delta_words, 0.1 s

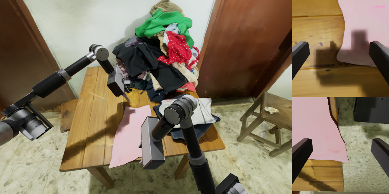R -19 568 213, -31 95 2, 7 4 -100, 55. L -102 566 539, 37 93 -1, 8 -4 -100, 55. Base. Head 0 47. Camera 672, 0 73 68, 100 0 0

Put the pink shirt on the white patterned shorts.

R left 3 down 4 away 4 tipaway 0 close 1 L right 4 down 4 near 1 tipaway 0 open 1 B500500500 E500499
